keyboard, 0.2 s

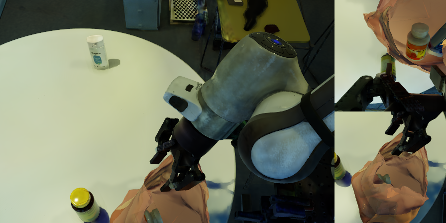R -12 652 274, -48 85 -23, 34 -6 -94, 59. Camera 815, 0 84 54, 100 0 0

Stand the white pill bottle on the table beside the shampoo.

> d4 f7 s9 k1 e1 j1
